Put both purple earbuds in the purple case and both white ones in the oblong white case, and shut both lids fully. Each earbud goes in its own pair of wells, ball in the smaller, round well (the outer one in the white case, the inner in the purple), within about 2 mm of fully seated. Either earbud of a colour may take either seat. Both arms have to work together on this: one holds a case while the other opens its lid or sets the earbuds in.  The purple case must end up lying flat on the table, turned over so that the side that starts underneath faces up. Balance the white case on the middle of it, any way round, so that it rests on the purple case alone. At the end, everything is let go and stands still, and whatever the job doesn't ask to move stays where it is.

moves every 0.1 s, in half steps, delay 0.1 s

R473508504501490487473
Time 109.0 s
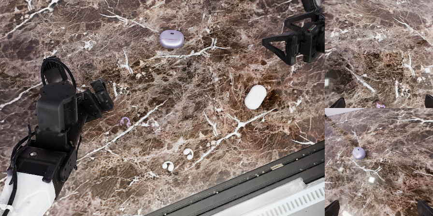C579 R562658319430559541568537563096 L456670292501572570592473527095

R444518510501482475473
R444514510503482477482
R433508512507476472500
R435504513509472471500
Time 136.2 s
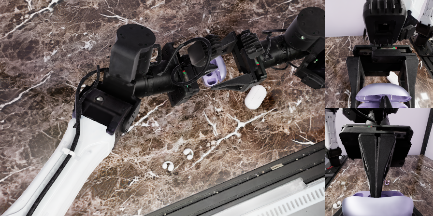C579 R522645292404502471471500596064 L526641294588538527531495405000

R501506498 L491444494510504491500
R499506497 L491444494510504491500
R501506498 L494446493510504491500
R500506500 L495446491510504491500
R500506500 L496448494510504491500
R500504500 L500456496511504494500
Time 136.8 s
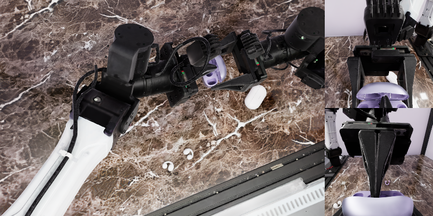C579 R522646292405503470470500596064 L526638293589537527531496405000

L500484500505502498500
R500494500 L499530504494498504500
R499492502 L497556507488496508500
R499492502 L500500500500500500500
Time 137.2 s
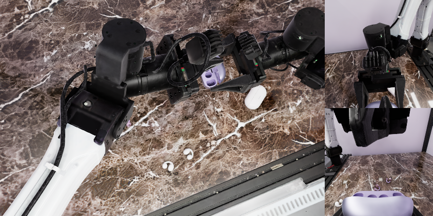C579 R522647292405504470470502595064 L526627292592529528528503404000

R499492502
R499492502
R499494502
R499494502
R499494502
R499494502
R499496502
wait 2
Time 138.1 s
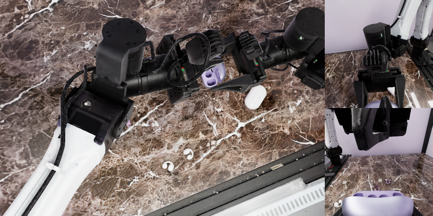C579 R522646292405503470470501595064 L526627292592529528528503404000

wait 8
L471500491
L443500482
L430500477
L429504472490494509540
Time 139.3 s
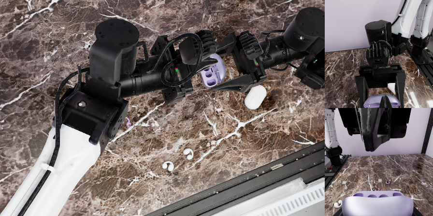C579 R522646292405503470470501595064 L522628292591529528529501404000

L440512468480490518540
L450540463467484528535
L449562467459480533506
L446574474459474540500
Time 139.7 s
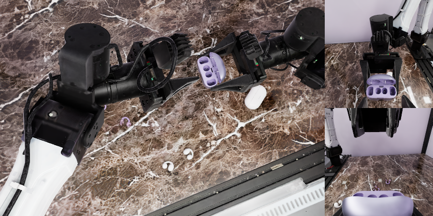C579 R522646292405503470470501595064 L514628289589535530533496406043

L444578478459474544500
L443572480462474547500
L443566480464476548500
L443570480463478550500
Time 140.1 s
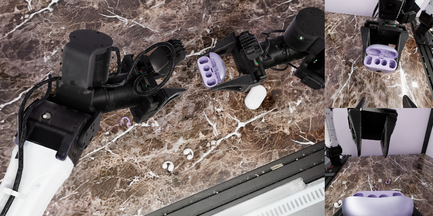C579 R522646292405503470470501595064 L507637286578555530545485412044

L445580476460480553500
L446590474459482555500
L445598472456484558500
L444598467458486558500
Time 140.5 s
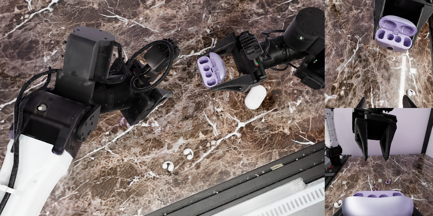C579 R522646292405503470470501595064 L500644285562573528557483420044

L445590465458490558500
L446586462459492559500
L445582461459494561500
L443582458461496562500
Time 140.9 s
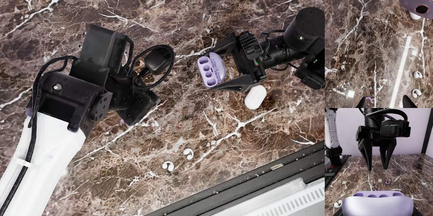C579 R522646292405503470470501595064 L494654283542589517565484426044

L442580458460498564500
L438578456460500564500
L438574456460500564500
L436568455462502563500
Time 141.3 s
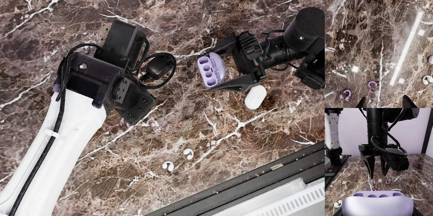C579 R522646292405503470470501595064 L488665281519598504569489429044

L440560455464504559500
L448546458469504550500
L457536462475506542500
L463530464478504534500
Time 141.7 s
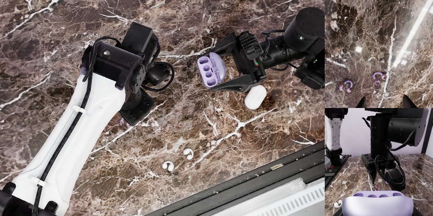C579 R522646292405503470470501595064 L482674279497600491570495429044

L468524468481506531500
L472524472483504528500
L474522473483504526500
L477522471483504526500
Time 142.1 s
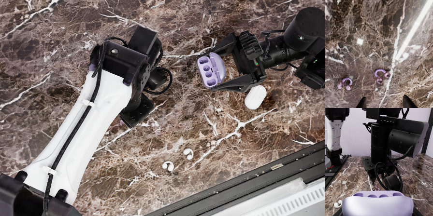C579 R522646292405503470470501595064 L480677277491599487570497429044

L477520471484506524500
L478518474485506522500
L481512473486504520500
L481508473486504518500
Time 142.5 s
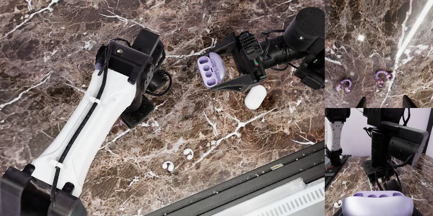C579 R522646292405503470470501595064 L479679277487598485570499428044

L482506474487504516500
L484504474487504516500
L484504474487504516500
L484504474487504516500
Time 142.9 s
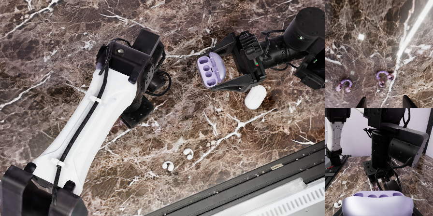C579 R522646292405503470470501595064 L479680277485598485570499428044

L486504475488504515500
L488500480490502509500
L490496487493500506500
L493496495
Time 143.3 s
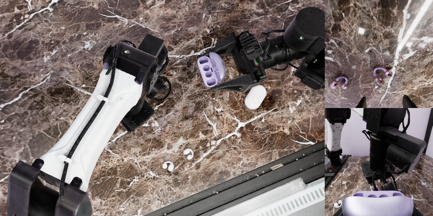C579 R522646292405503470470501595064 L478681274479596481568500427044

hold
hold
hold
hold
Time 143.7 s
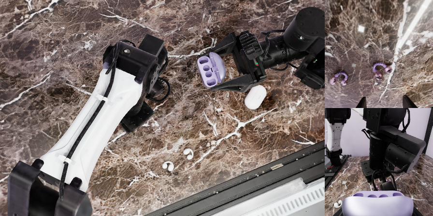C579 R522646292405503470470501595064 L477680273478595479568500427044

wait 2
L503500503501486498500
L503500503501474498500
L504500501501462498500
L501500498501454498500
L500500496499450497500
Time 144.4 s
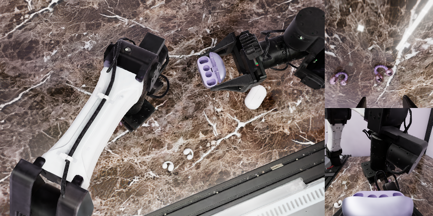C579 R522646292405503470470501595064 L478680274480596479576502435044

L499498497499448497500
L501498498497446497500
L501498496497446497500
L501498496498446495500
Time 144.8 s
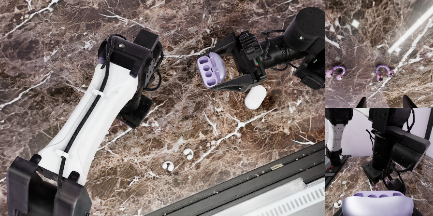C579 R522646292405503470470501595064 L477680275485596476589503455044

L502498494498446495500
L502498494498460495500
L504498495498474495500
L504498495498484495500
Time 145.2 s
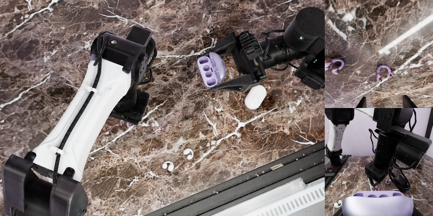C579 R522646292405503470470501595064 L477680275489596473596503472044

L504498495498490495500
L501498496498494495500
L501498496497496497500
L500498496
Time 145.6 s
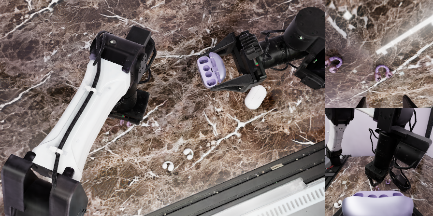C579 R522646292405503470470501595064 L478680275491596473597502475044

L499498497
hold
hold
hold
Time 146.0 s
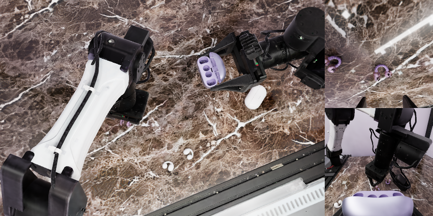C579 R522646292405503470470501595064 L478680274492596472597501477044

hold
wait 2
L500518500
L500532500501502498500
L500536500
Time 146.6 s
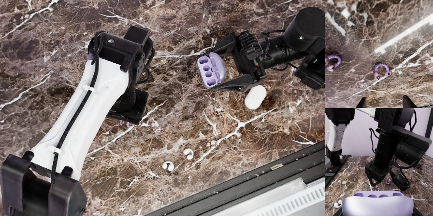C579 R522646292405503470470501595064 L478681274492595471597501477044

L500540500
L502538505503504499500
L502538505
L500536504
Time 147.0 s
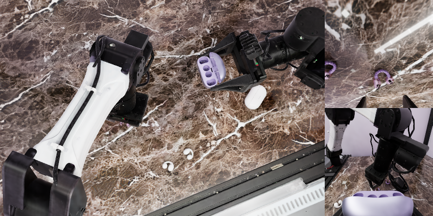C579 R522646292405503470470501595064 L477684274492595471597501477044

L501536503
L499538502
L500536500
L500532500500504500495
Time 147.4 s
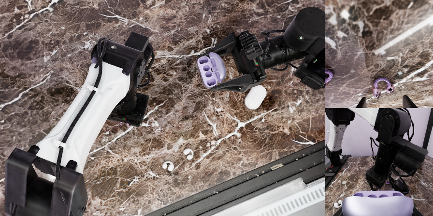C579 R522646292405503470470501595064 L478687274493596472597501477044

L500526500500504500495
L499522502500504500494
L498522499500504500495
L499522497500504500495
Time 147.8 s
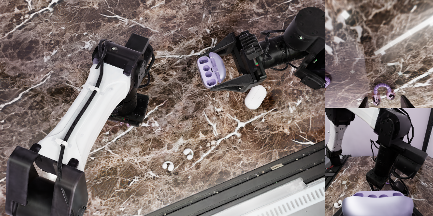C579 R522646292405503470470501595064 L478688274493596472597501477038

L499520497
L498518499
L500516500
L498516499
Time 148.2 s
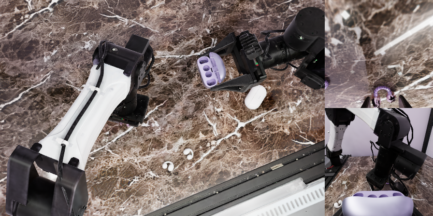C579 R522646292405503470470501595064 L478689274493596472597501477035

L498514499500504500495
L498510499500504500495
L499506502500502500494
L500502500499500502494
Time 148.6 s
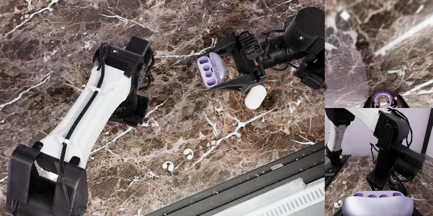C579 R522646292405503470470501595064 L478691274493596472597500476030

L500500500499500502494
L498500499499500502494
L500500500499500502495
L500500500499500502495
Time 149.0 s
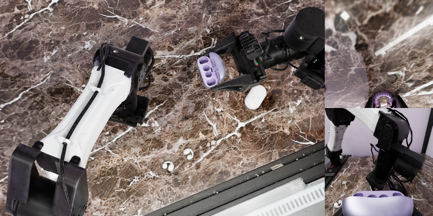C579 R522646292405503470470501595064 L478691274493596472597500475028

L500500500499500502507
hold
hold
hold
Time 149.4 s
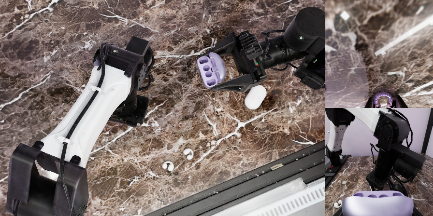C579 R522646292405503470470501595064 L478691274493596472597500475028

L500466500501500498500
L502432501501500496500
L509418506509502482500
L514412508517506468500
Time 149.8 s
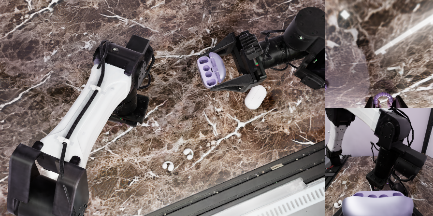C579 R522646292405503470470501595064 L478689274492595471597500475028

L520414508524508456500
L527410513530510445500
L537412521536512441500
L545420527539516440500
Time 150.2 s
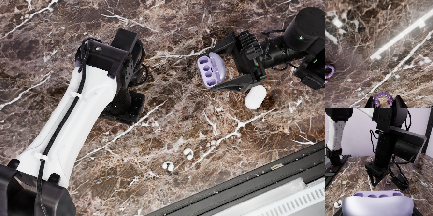C579 R522646292405503470470501595064 L479679275509597479595486472028

L549426528539520440500
L552426531541520441500
L552424531545522440500
L551420533547522441500
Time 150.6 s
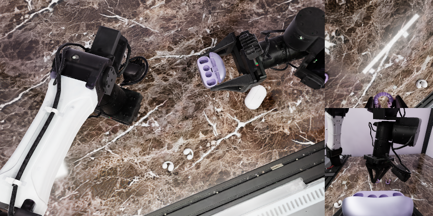C579 R522646292405503470470501595064 L483674276526596487589471464028

L552416531549524442500
L553412536553526443500
L551412533554526444500
L550410532554528444500
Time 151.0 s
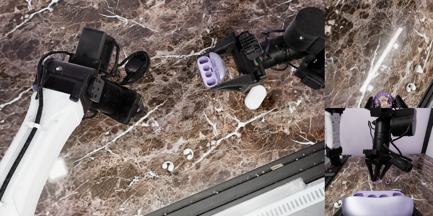C579 R522646292405503470470501595064 L488669279545589498578460452028

L550408532556528445500
L550404532558528446500
L548404530559530448500
L547400527561530449500
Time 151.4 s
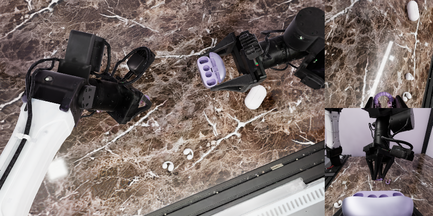C579 R522646292405503470470501595064 L492664282562579507564455438028

L547396529565532450500
L544396526565532450500
L542394523567532451500
L541392521568534454500
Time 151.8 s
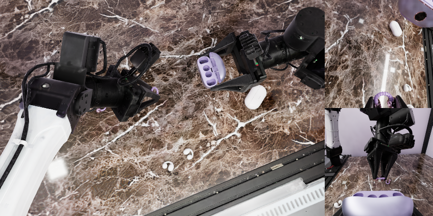C579 R522646292405503470470501595064 L498658285575565513549459423028

L540390518570534454500
L540386518571534457500
L540390514571534457500
L539394511570534459500
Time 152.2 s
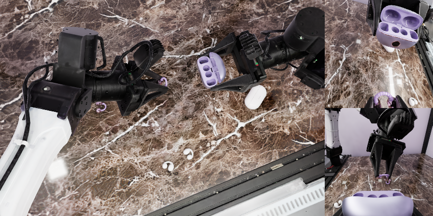C579 R522646292405503470470501595064 L502652289585549516534471411028

L538408507559530465500
L535422503548526472500
L533438498537522478500
L531450497531518482500
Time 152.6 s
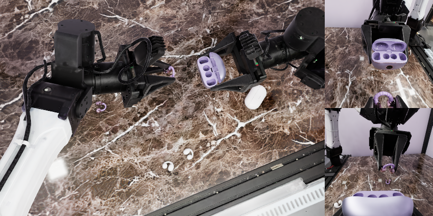C579 R522646292405503470470501595064 L506644292592536518524486404028

L531452497527518485500
L534450496527516485500
L531448497526516484500
L527446498526514484500
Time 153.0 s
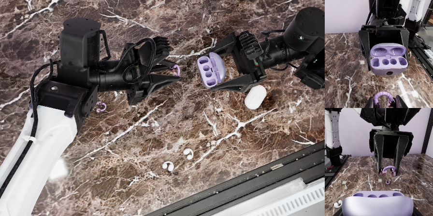C579 R522646292405503470470501595064 L509644293593533516521490403028

L520446497523514485500
L517446496520512487500
L515448495518512488500
L514450493518510488500
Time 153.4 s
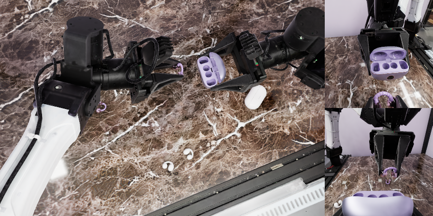C579 R522646292405503470470501595064 L510644293594531516519492402028

L514450493517510490500
L512456492514510491500
L509462493512508492500
L504472495509504495500
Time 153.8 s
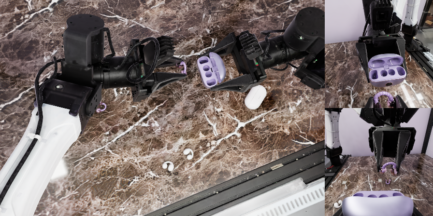C579 R522646292405503470470501595064 L511640293595527514515496401028

L500484496
L497490497
L497494497
L497494497
